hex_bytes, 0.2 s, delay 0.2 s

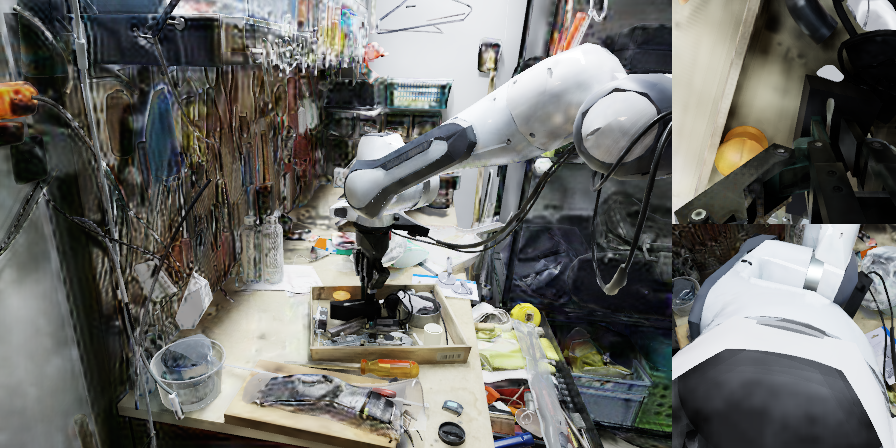R 74 473 856, -3 100 -2, 36 0 -93, 16. Camera 527, 0 34 94, 100 -1 0

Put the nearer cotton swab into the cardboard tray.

8F58CA64980E7FD7FD559
